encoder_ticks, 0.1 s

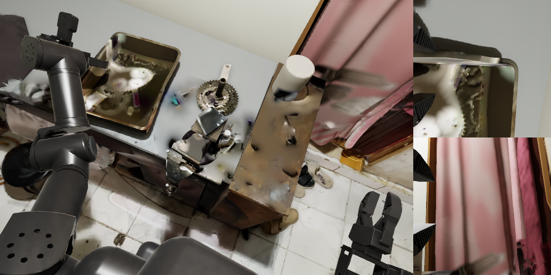R joints 30 -25 -19 -131 -126 -3 5, 450 -389 220, 98 -2 22, 22 8 -97, 56. L joints -53 28 24 -54 -49 59 -69, 581 603 62, 61 -6 -79, 7 -99 13, 55. Camera 133 39 826, 40 9 -91, 39 -92 9
2391,1763,1827,561,617,2016,2099,56,1443,2369,2322,1432,1494,2722,1261,55

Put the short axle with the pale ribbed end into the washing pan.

2391,1763,1827,561,617,2016,2099,58,1484,2404,2305,1317,1467,2766,1168,56
